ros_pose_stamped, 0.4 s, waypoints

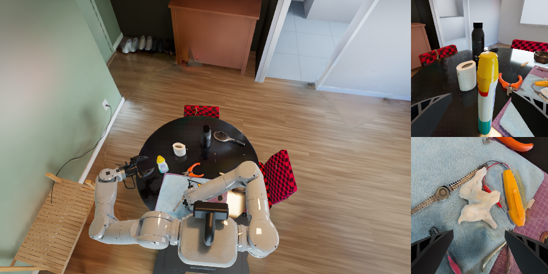R 240 81 79, 23 0 -97, 43 -90 10, 66. L 417 387 180, 57 -74 -34, -79 -61 0, 89. Camera -105 20 1429, 51 2 -86, 8 -100 2
right_pose: {position: {x: 0.2401, y: 0.0805, z: 0.0787}, orientation: {x: 0.967, y: 0.227, z: 0.115, w: 0.025}}
right_gripper: {position: 0.0662}
left_pose: {position: {x: 0.4170, y: 0.3871, z: 0.1802}, orientation: {x: 0.735, y: -0.362, z: 0.515, w: 0.252}}
left_gripper: {position: 0.0893}

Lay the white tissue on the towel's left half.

right_pose: {position: {x: 0.2623, y: 0.0898, z: 0.0659}, orientation: {x: 0.976, y: 0.168, z: 0.138, w: 0.028}}
right_gripper: {position: 0.0664}
left_pose: {position: {x: 0.4171, y: 0.3870, z: 0.1800}, orientation: {x: 0.735, y: -0.362, z: 0.515, w: 0.252}}
left_gripper: {position: 0.0898}
